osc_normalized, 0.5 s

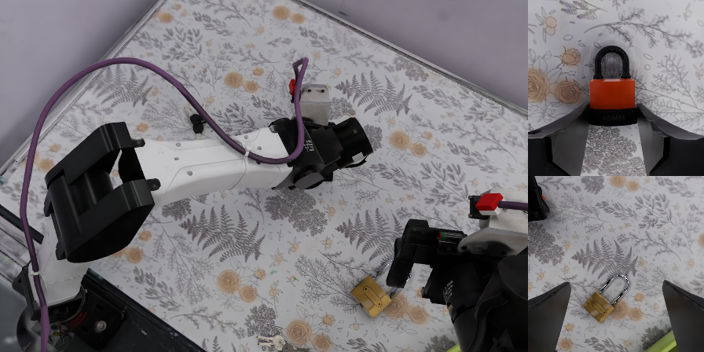R 351 -142 205, 74 35 -58, 43 -91 0, 93. L 424 95 33, 52 27 -81, 50 -87 3, 48. Camera 139 -6 762, 29 19 -94, 54 -84 0

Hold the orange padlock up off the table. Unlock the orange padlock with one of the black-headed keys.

[0.000, 0.000, 0.000, 0.000, 0.000, 0.000, -0.99, 0.000, 0.001, -0.004, 0.003, 0.003, 0.000, -0.51]
